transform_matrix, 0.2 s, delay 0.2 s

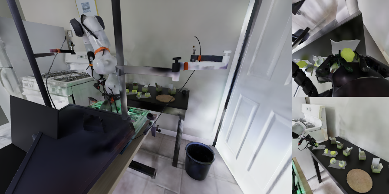R 364 336 23, 52 -30 -80, 50 87 0, 51. Camera -618 -512 446, 85 37 -38, 40 -92 0
matrix: -0.695 0.501 0.515 0.364 0.402 0.865 -0.299 0.336 -0.596 -0.001 -0.803 0.023; gripper: 0.051

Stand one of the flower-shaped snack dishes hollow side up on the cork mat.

matrix: -0.687 0.505 0.523 0.367 0.397 0.863 -0.312 0.332 -0.609 -0.007 -0.793 0.023; gripper: 0.011
